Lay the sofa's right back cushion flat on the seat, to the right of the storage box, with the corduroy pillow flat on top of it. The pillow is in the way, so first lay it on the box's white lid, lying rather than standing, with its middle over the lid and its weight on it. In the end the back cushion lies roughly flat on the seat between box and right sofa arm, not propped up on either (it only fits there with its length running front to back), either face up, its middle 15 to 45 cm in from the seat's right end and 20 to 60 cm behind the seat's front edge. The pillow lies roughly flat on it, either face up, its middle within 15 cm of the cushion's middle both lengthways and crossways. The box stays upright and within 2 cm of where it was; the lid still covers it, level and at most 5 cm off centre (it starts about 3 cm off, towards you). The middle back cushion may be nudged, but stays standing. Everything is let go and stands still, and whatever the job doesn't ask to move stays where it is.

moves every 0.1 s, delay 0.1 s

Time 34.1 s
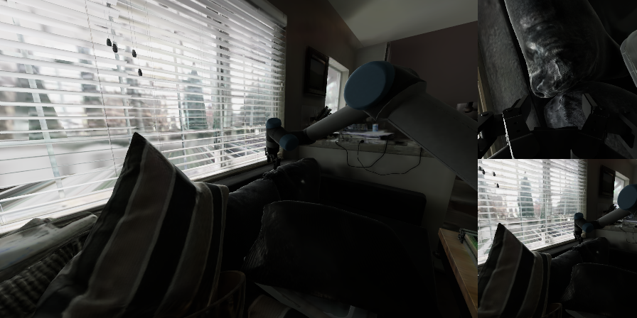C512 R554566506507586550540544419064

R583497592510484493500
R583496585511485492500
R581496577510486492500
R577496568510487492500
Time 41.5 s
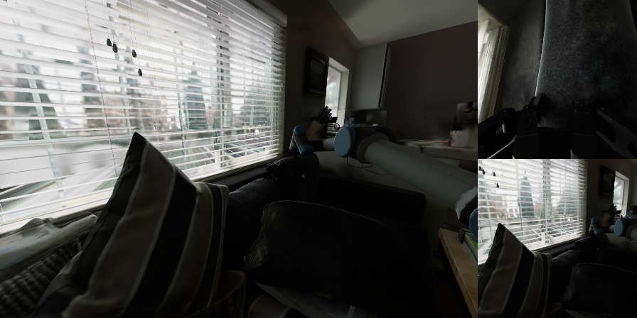C512 R604570569506575566566546441031

R506458498502502500490
R506458498502502500490
R506459498502502499490
R506459498502502499490
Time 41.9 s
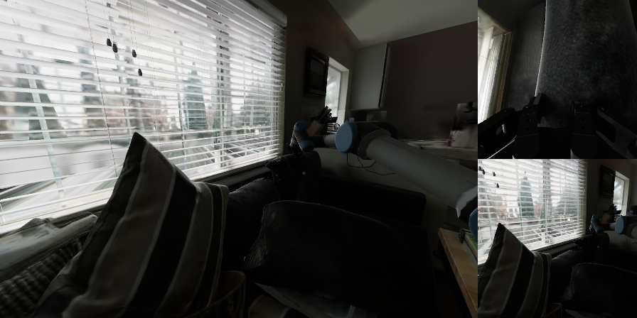C512 R605564568507575565566546440031

R506459497502502500490
R506459497502502500490
R506459497503502500490
R507459497503502500490
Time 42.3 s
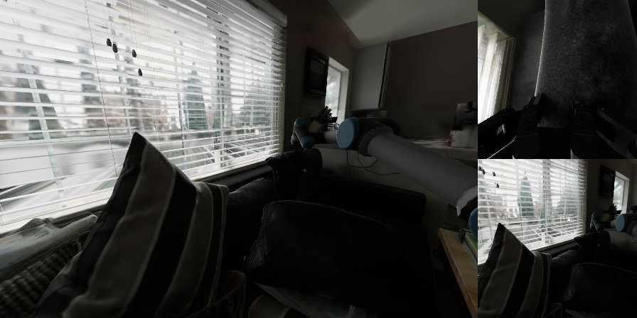C512 R606558567508576565565545439031

R507459497503502500490
R507459497502502500490
R507459496
R507459496
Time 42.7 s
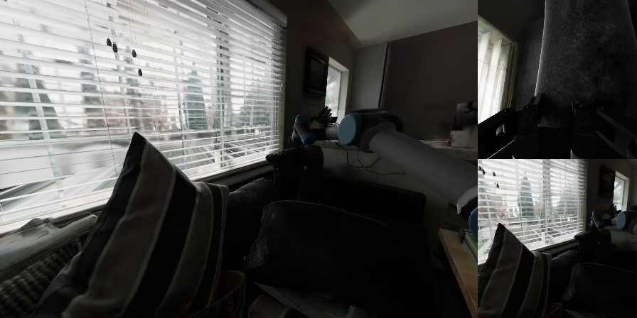C512 R607552566509575565564546438031

R507459496502502500490
R507459496503502500490
R507459496503502500490
R507459496503502500490
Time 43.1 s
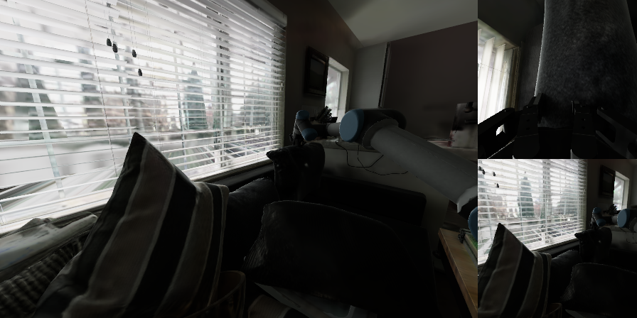C512 R609547565509576565564545438031

R507460496503502500490
R507460496
R507460496
R507459496
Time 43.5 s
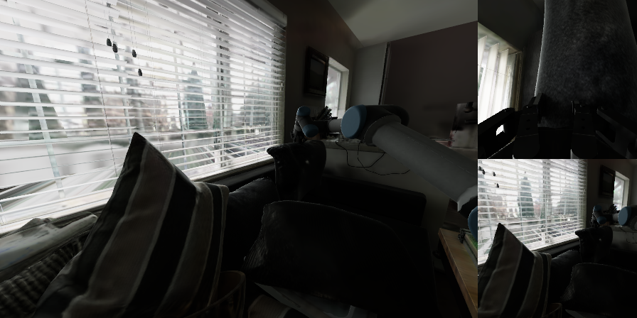C512 R610541564510575565563546437031

R507459495
R507459495502502500490
R507459495
R506460495
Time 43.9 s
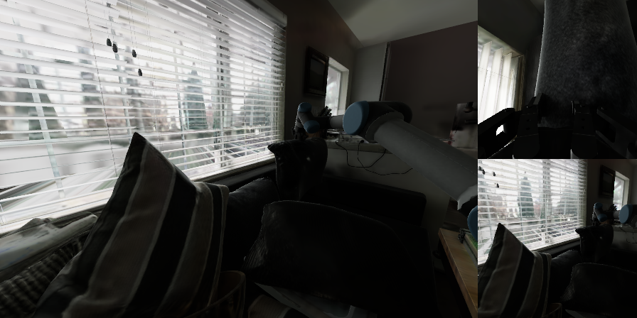C512 R611535562511575565563545437031

R505464497
R504468498503501500490
R503473499503501500490
R502476500503501500490
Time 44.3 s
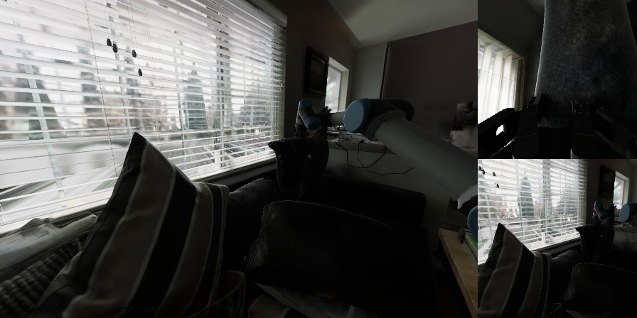C512 R612532561511576564562545436031

R502478501503501500490
R501478501503501500490
R501480501503500500490
R501484500
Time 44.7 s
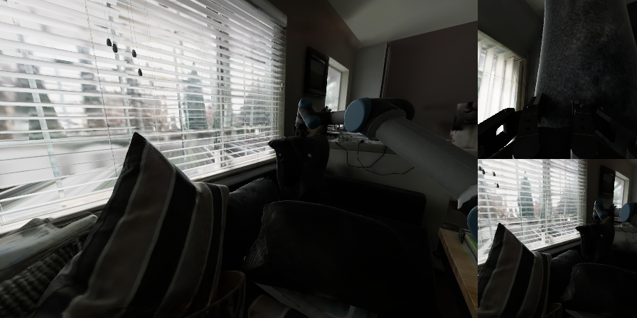C512 R613529561512575565562545436031

R500490500
R500496500
hold
R500504500
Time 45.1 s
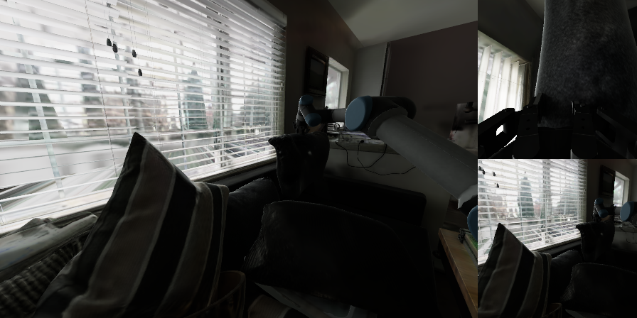C512 R613525561512574566562547437031

R500506500
R500506500
R500506500
R500505500
R500504500
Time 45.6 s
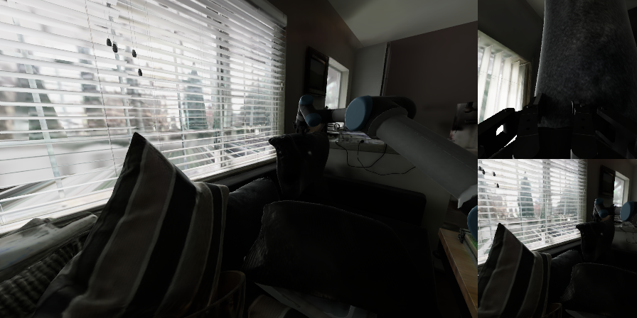C512 R613525561512574566562547437031

R500504500
R500504500
R509503498499505501490
R531501491498515501490
R561496480497529501490
R590488467498542501490
R608480456500551500490
R609475452502551499490
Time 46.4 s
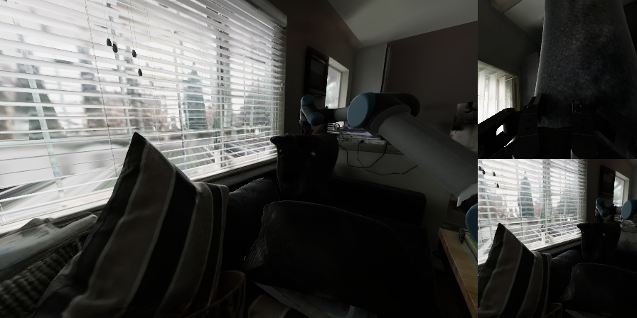C512 R625526558524576561547546425031

R591476456503543498490
R563480468502530498490
R538485479502518498490
R520489488501510499490
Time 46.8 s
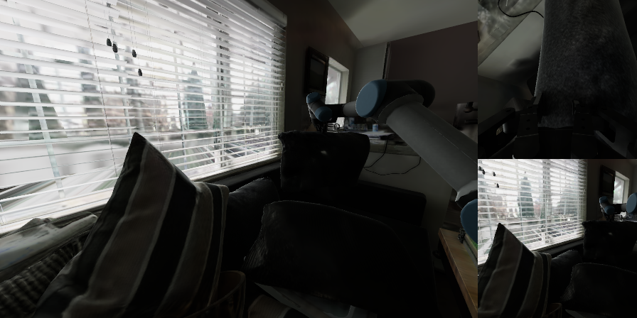C512 R647522548545575549518546413031

R509492494501505499490
R504493496
R502494498
R501494498
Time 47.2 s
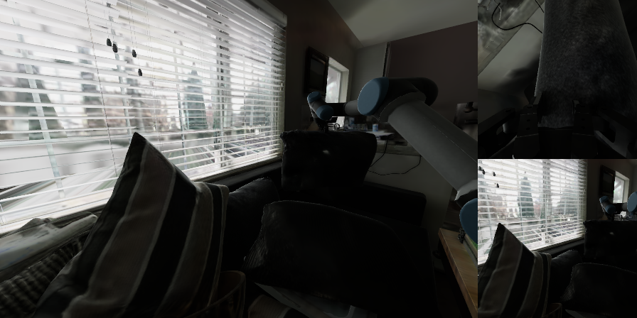C512 R651521546548574546513546412031

R500496499
R500497500
hold
hold
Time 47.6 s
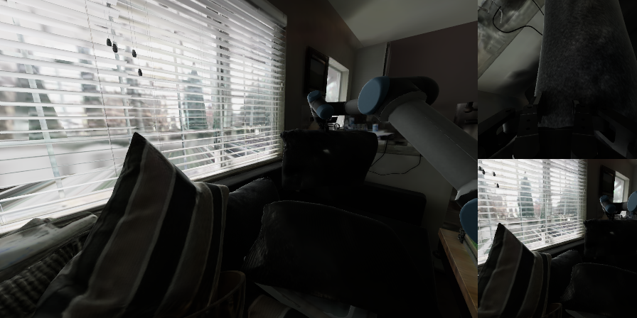C512 R651519546549574546512547412031

hold
R501503500500501501490
R506508498500505501490
R514517494500510502490
R524528489501518503490
R534540484501525503490
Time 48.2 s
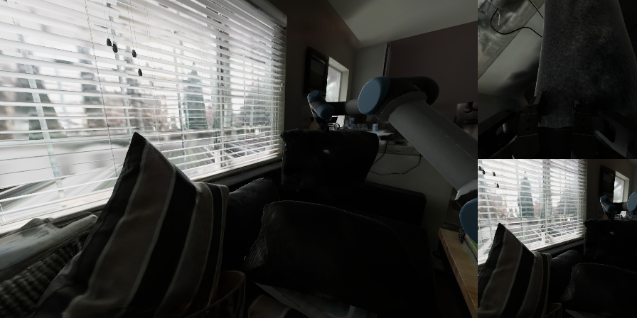C512 R652520545550574545509547412031

R542551479502531502490
R548559474503536501490
R553564470504539500490
R555566466505541498490
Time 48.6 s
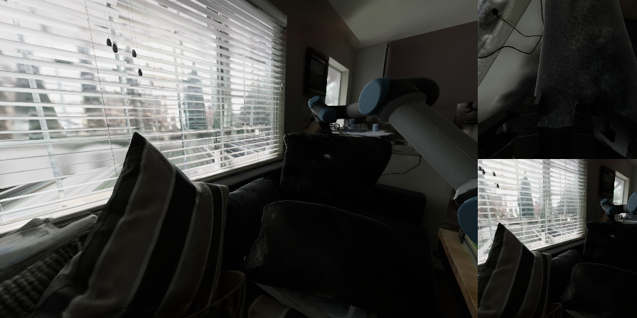C512 R661529540558574534487549414031

R556565464506541496490
R554562463507540494490
R551558463507537493490
R546552465507534492490
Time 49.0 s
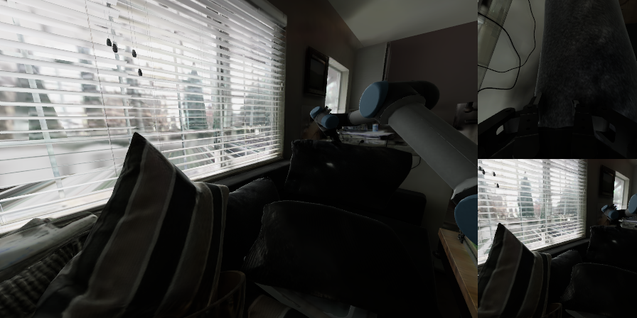C512 R674542532568572517461555426031

R540546469506529492490
R533538474505523492490
R525530480504517494490
R516523486502511496490
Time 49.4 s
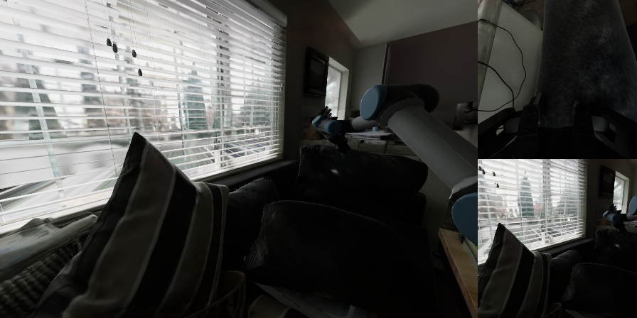C512 R684551525574567503447562442031

R510517491501506497490
R506514495500503498490
R503512497
R502511498
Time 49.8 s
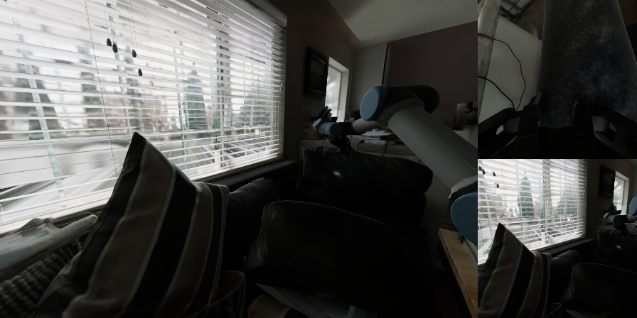C512 R687553523576565500445565447031

R502510498
R502509499
R501507499
R501504500
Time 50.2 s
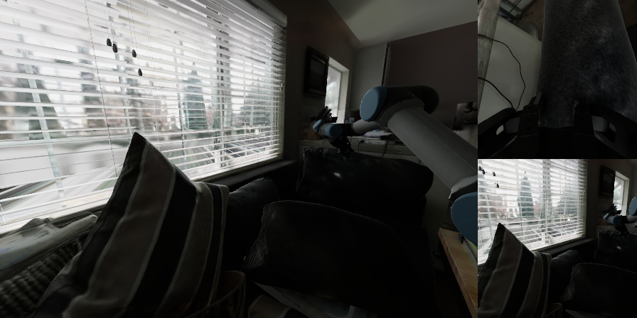C512 R687555522577564499445565447031

hold
hold
hold
R500498500
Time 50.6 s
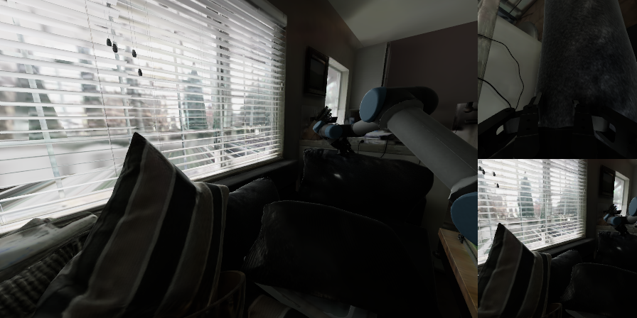C512 R687556522577564499445564446031

R500498500
R500498500
R500498500
R499498500
R499498500
R499498500
R500517501499499500490
R500552501498497499490
R500571501498496498490
R500565500498496498490
R500549499498497499490
R499530499
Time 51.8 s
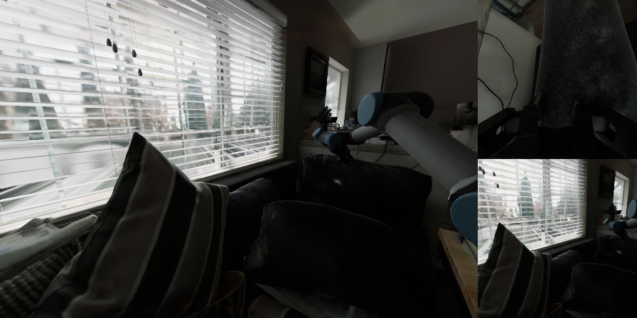C512 R688568523577563500447564445031

R498518499
R498511499
R498508499
R498506499
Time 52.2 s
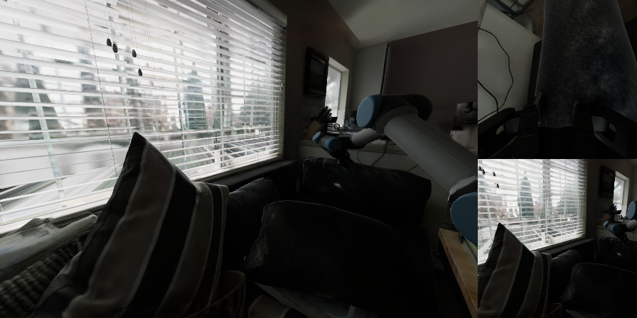C512 R688573523578563501448564444031

R498505499
R498504499
R499504499
R499504499
R499504499
R499504499
R499504499
R498504499
R498504499
R499504499
R499504499
R495504495500500500514
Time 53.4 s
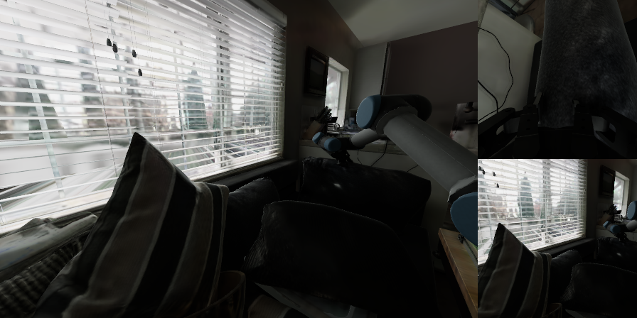C512 R688573523578563501449565443031

R491505490500500500514
R487505486501500501514
R484505482501499501514
R482506480501499502514
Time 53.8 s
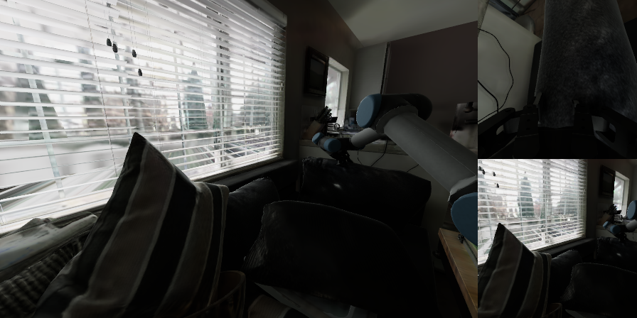C512 R686573521578562501449565444036

R482504480
R482503480
R484503482
R484504482501499501500
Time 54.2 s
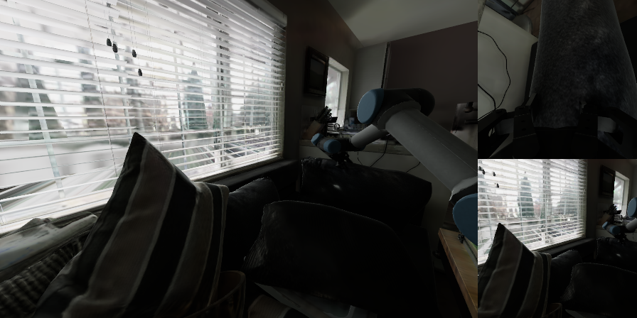C512 R683574517578562502449566444045

R484504482
R483504481
R483503481
R483502480
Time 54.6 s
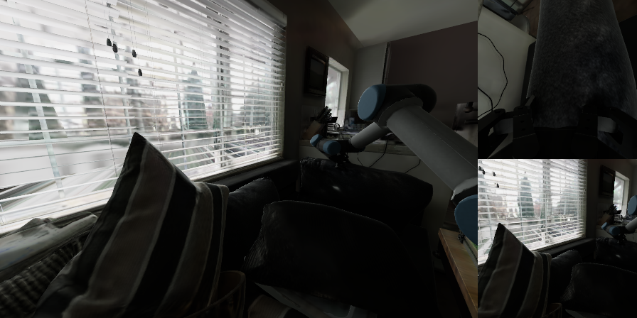C512 R679576513578563503450566444045

R483500480501501500500
R484500481
R486499483
R486499483
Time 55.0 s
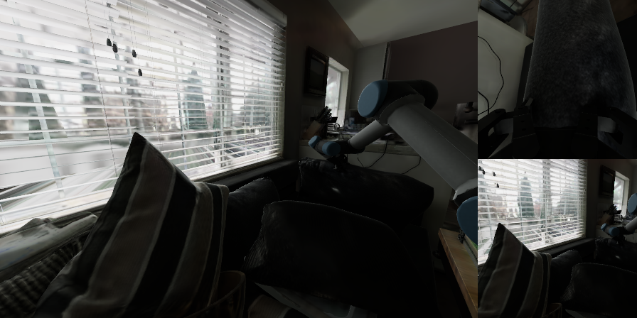C512 R675577508578562503450566444045

R486499483
R486499483
R485499482502501500500
R485500482
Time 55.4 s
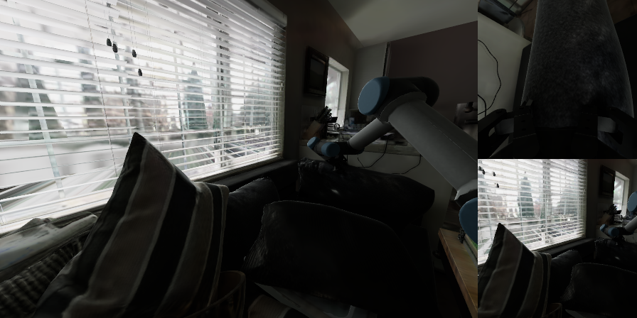C512 R671578504578562503450566444045

R485500482
R485500482
R487499484
R487499485
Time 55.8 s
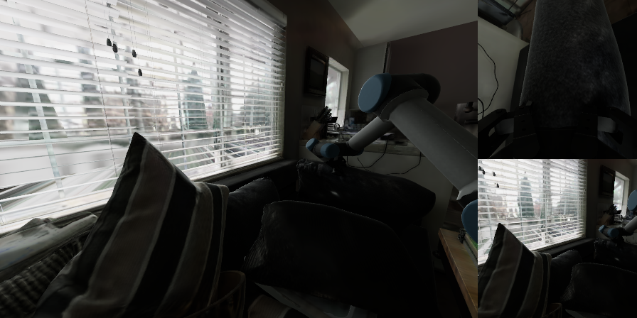C512 R668580499578562503449567445045

R487500485502501499500
R487500484
R486501483
R486501483
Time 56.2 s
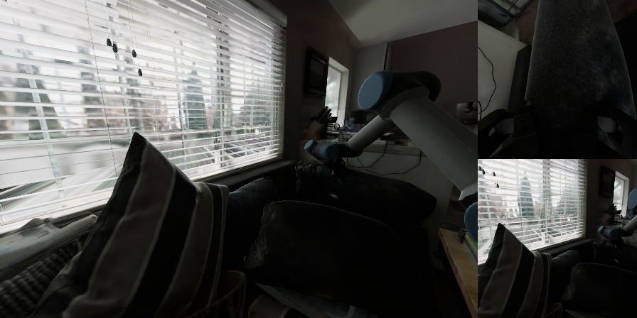C512 R664581495579561503450567446045

R486502483
R486502483
R487501485
R487501485502501500500
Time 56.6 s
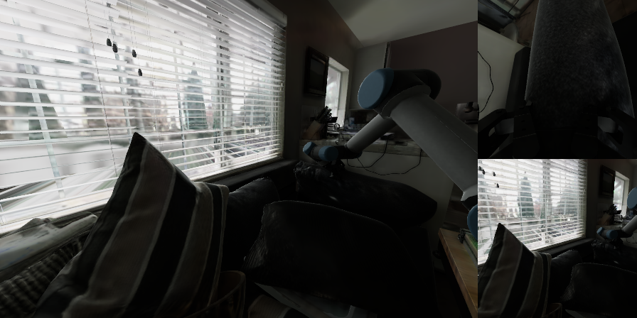C512 R661583491579561503450568446045

R487502486
R487503485
R487503485502501499500
R487504484
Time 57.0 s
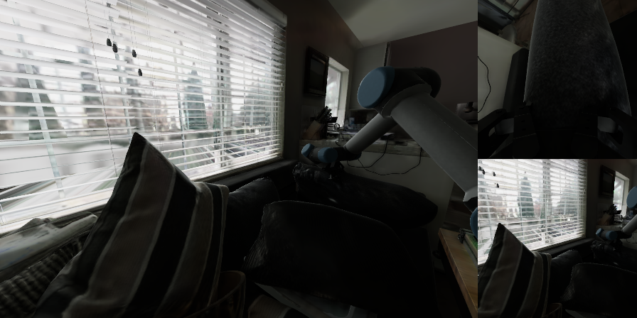C512 R658585487579561503450568446045

R487504484
R486504484
R488502486
R488503487502501500500
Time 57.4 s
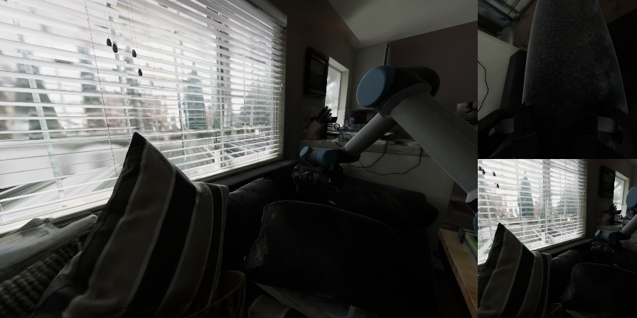C512 R654588483580560503450569447045

R488504487
R488505486
R488506486502501500500
R487506485
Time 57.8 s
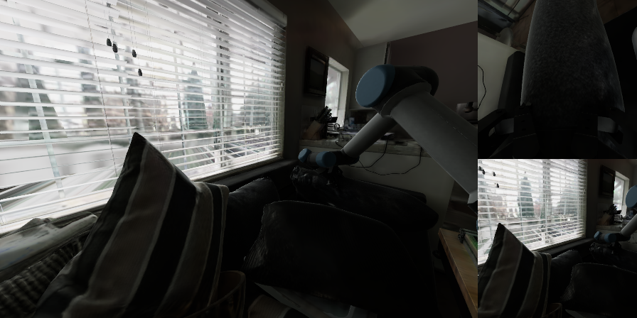C512 R651590479580560503450569447045

R487507485502501500500
R487507486
R489506487502500499500
R490506488
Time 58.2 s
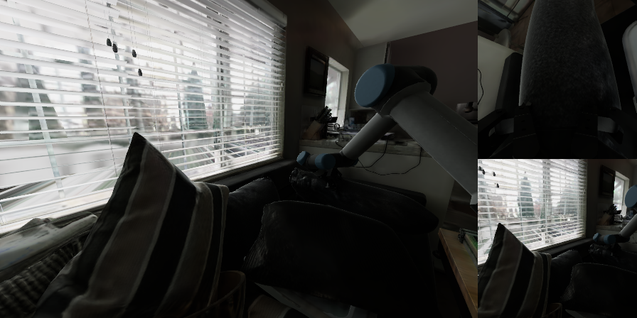C512 R648593476580559503451570448045

R491506489
R492507490
R492507491
R493507492501501500500
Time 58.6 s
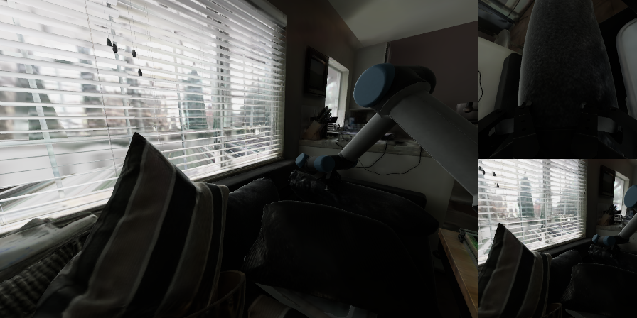C512 R646595473581559504451571449045

R494507492
R494506493
R495506493
R496505494
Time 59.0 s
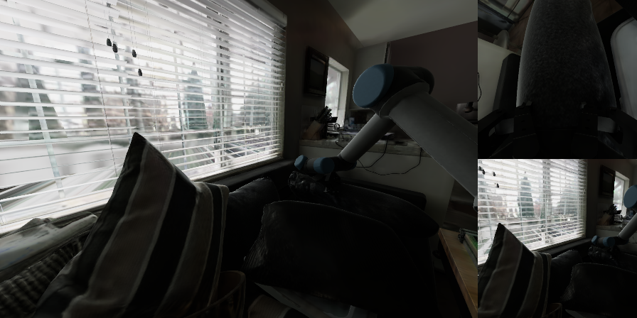C512 R644596471581559504451571449045

R496505495
R497504495
R497504496
R497503496
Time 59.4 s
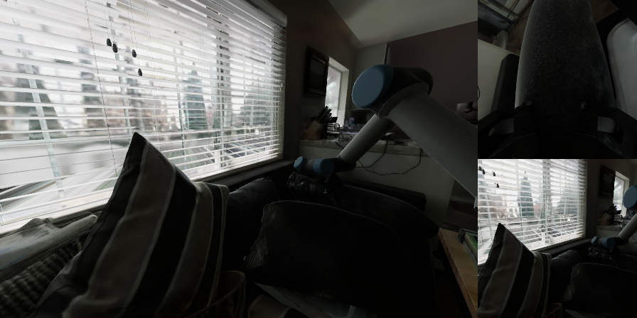C512 R643598469581559504451571449045

R497503497
R498502497
R498502497501501500500
R498502497
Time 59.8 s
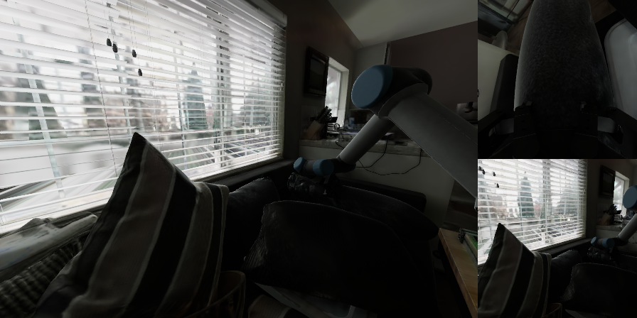C512 R642599469581559504451571449045

R498502497
R498502497
R499501498
R499501498
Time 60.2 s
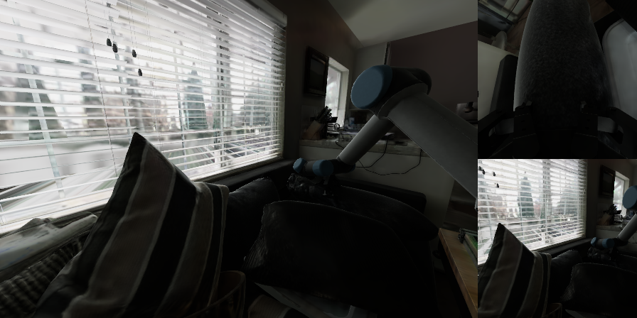C512 R642599468581558504451572450045

R499501498
R499502498
R499502497
R499501498
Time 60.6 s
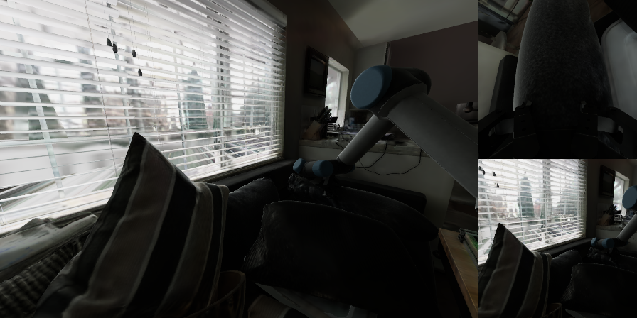C512 R641600467581558504451572450045

hold
hold
hold
hold
R500500500500500500460
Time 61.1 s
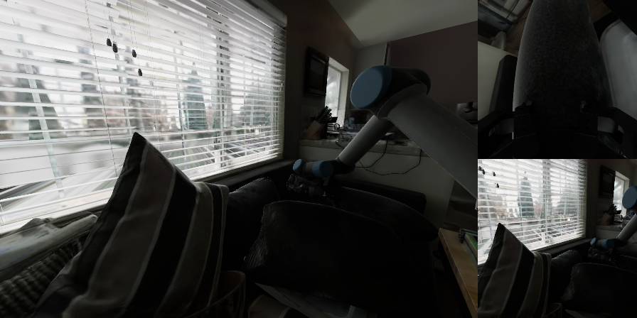C512 R641600467581558504451572450045

R501500500500500500460
R501500500500500500460
hold
R501499500500500500463
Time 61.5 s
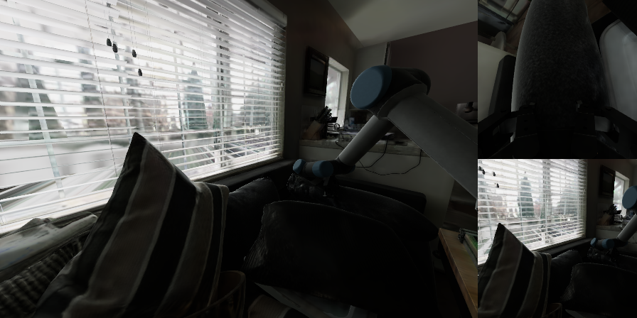C512 R641600467581558504451572450034

R501499500500500500469
R501499500500500500469
R504511508499500501469
R514542525497501503490
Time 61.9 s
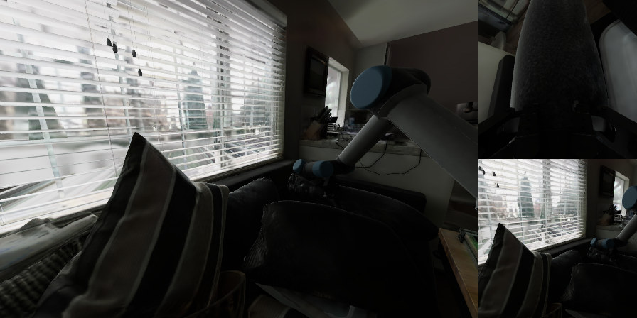C512 R641601467581558504451572450031

R528583543494501505490
R543622556492501508490
R538607547493500507490
R543614542493500507490
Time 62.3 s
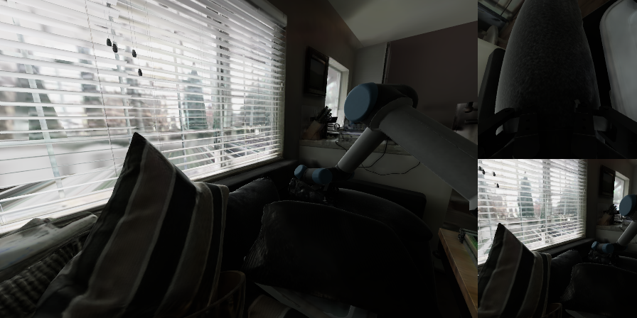C512 R646616475579561502448568448032

R538596531495500506490
R528571521496500505490
R519547513498500503490
R511527507
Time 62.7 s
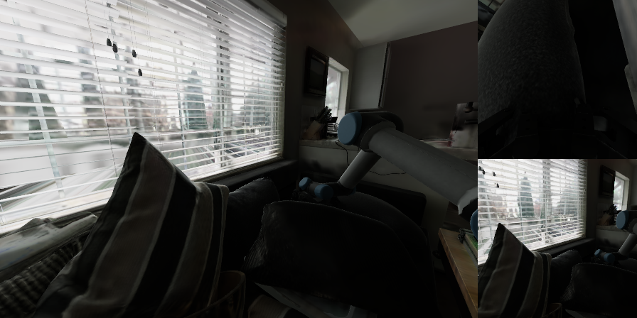C512 R655639484576565499445563445032

R506516503499500501467
R503510500499500501467
R502508499499500501467
R501507499
